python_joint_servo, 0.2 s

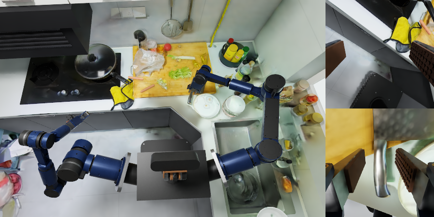R joints -4 60 -73 -82 -68 -104, 528 -215 68, 4 7 -100, -34 -94 -8, 40. L joints -56 -73 -152 88 -110 132, 272 490 314, 55 0 -83, 50 -80 33, 75. Camera -41 45 1274, 34 -2 -94, -4 -100 1
right.servo_j([-0.066, 1.043, -1.282, -1.437, -1.187, -1.823])
right.gripper.move(0.040)
left.servo_j([-0.976, -1.278, -2.645, 1.539, -1.922, 2.306])
left.gripper.move(0.075)

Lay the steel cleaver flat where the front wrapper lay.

right.servo_j([-0.106, 1.070, -1.257, -1.462, -1.160, -1.826])
right.gripper.move(0.041)
